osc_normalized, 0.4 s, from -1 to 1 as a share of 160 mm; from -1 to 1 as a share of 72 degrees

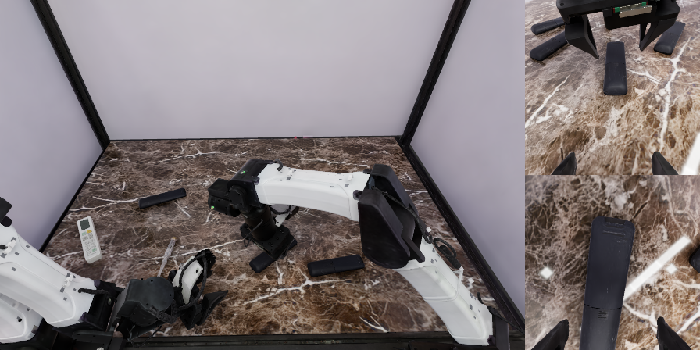R 232 -24 48, 12 -22 -97, -64 -76 9, 66. L 128 99 57, 61 -65 -45, -73 -68 -1, 58. Camera -174 -20 663, 73 3 -68, 4 -100 -1

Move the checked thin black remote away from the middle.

[0.075, 0.015, 0.173, 0.104, 0.182, 0.375, -0.42, 0.000, 0.000, 0.000, 0.000, 0.000, 0.000, -0.23]
